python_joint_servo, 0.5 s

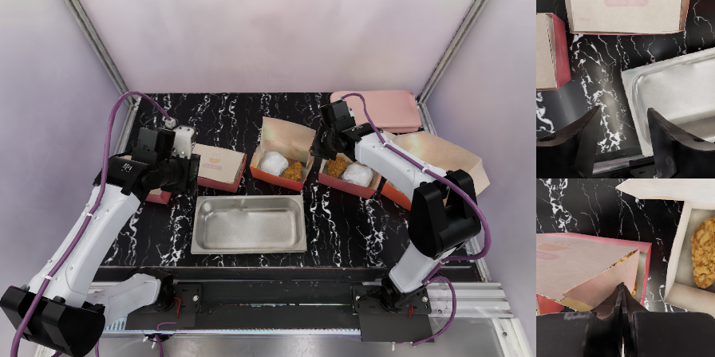R joints 24 100 76 -28 5 43, 405 -114 127, 60 18 -78, -23 -89 -38, 0. L joints -16 65 64 -54 -1 -2, 257 237 191, 57 -13 -81, -23 -97 0, 49. Camera -118 11 853, 51 2 -86, 1 -100 -1
right.servo_j([0.416, 1.747, 1.334, -0.488, 0.084, 0.758])
right.gripper.move(0.000)
left.servo_j([-0.286, 1.134, 1.113, -0.939, -0.022, -0.037])
left.gripper.move(0.049)

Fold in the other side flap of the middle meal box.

right.servo_j([0.413, 1.728, 1.349, -0.514, 0.091, 0.762])
left.gripper.move(0.050)
